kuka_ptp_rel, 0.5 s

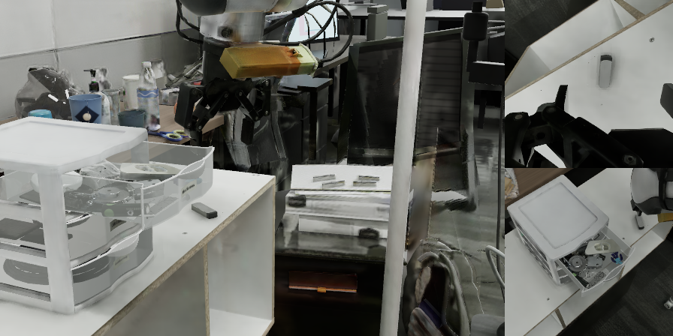R joints -7 26 -21 -111 13 144 -7, 586 -304 114, 14 -8 -99, 50 87 0, 88. Camera 193 508 363, 37 -88 -30, -92 -39 0

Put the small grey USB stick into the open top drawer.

PTP_REL {A1 -0.09, A2 -0.05, A3 0.11, A4 -0.12, A5 0.38, A6 0.20, A7 -0.51}
